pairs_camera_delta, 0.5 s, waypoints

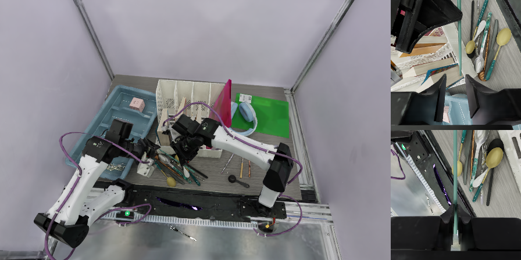R -54 132 837, -50 47 73, 54 -49 68, 5. L -158 87 817, 74 26 62, -45 87 18, 33. Camera 978, 2 -51 -86

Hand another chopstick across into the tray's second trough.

R: position x=+0 y=-4 z=-11 rotation rx=+0.1 ry=-1.8 rz=-0.1 grip=-5 | L: grip=+1
